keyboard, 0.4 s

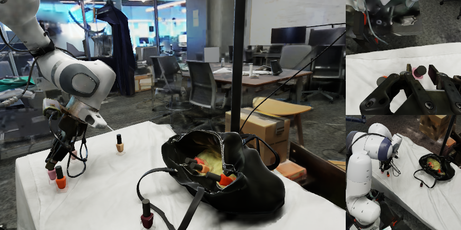R -390 354 656, -53 80 -29, -46 1 89, 38. Camera 421, -1 31 95, 100 4 0

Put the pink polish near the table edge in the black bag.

> a1 x1
